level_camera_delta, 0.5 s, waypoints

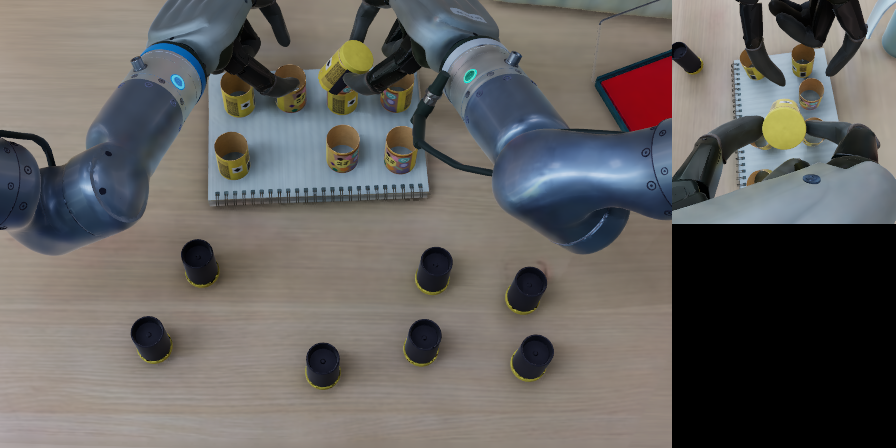R 22 755 490, -64 77 -2, 7 8 99, 30, tips 15 56 144, 12 122 144, 1 82 87, -17 76 79, -36 79 73. L -37 789 513, 79 61 7, -16 10 98, 44, tips 12 47 144, 14 126 145, 21 79 98, 37 78 84, 54 84 80. Camera 879, 1 91 41, 100 -1 0

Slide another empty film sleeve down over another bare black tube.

R499505512507485463496t500500500 L500513506504511535507t500500500i500500500
